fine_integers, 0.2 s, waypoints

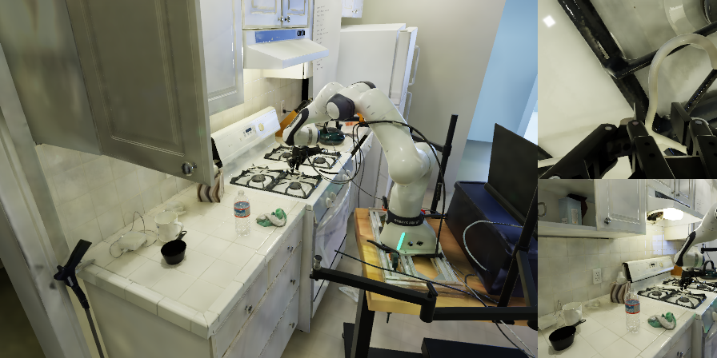R 456 -561 33, 16 -17 -97, 72 69 0, 31. Camera 339 1113 780, 14 -89 -43, -99 -16 0
45625,-56110,3324,11429,26881,-1416,3087

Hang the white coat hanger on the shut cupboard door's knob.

46058,-56915,2723,11374,26875,-1367,3021
